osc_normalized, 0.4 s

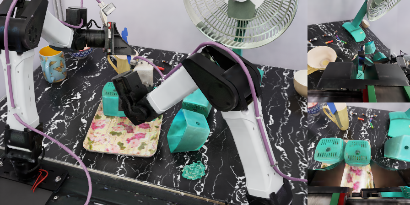R 319 95 72, 92 19 -35, 20 -98 0, 82. L 441 176 173, 49 -86 -14, -71 -49 50, 11. Camera -475 -183 714, 76 23 -61, 30 -95 0

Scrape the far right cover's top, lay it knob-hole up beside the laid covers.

[0.004, 0.000, 0.006, 0.002, -0.004, 0.000, 0.04, 0.046, 0.083, 0.002, 0.110, 0.111, 0.053, 1.00]
